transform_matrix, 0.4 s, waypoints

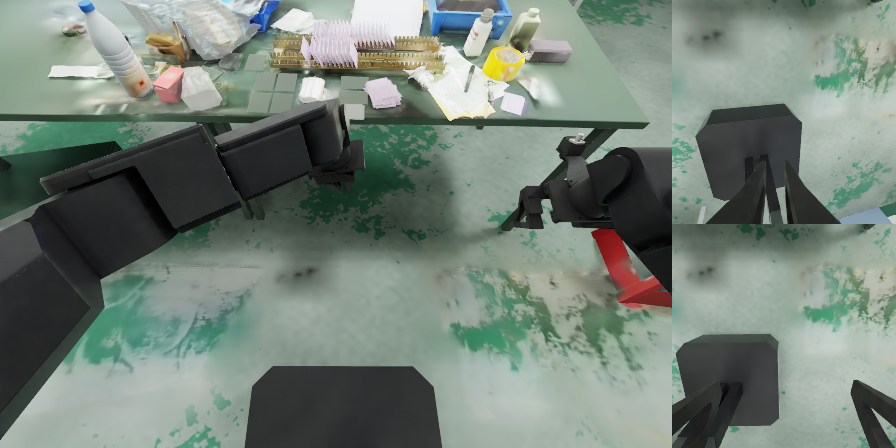R 479 -344 171, 17 0 -99, 0 -100 0, 99. L 579 6 134, 0 -22 -97, 0 -97 22, 13. Base. Camera 217 24 618, 50 0 -87, 0 -100 0
right matrix: 0.985 0.000 0.170 0.479 0.001 -1.000 -0.005 -0.344 0.170 0.005 -0.985 0.171; gripper: 0.099
left matrix: 1.000 0.001 -0.001 0.579 0.001 -0.974 -0.225 0.006 -0.001 0.225 -0.974 0.134; gripper: 0.013
base: 0.000 0.000 0.000

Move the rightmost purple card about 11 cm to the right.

left matrix: 1.000 0.000 -0.001 0.579 0.000 -0.974 -0.226 0.006 -0.001 0.226 -0.974 0.134; gripper: 0.014
base: 0.019 -0.003 0.000
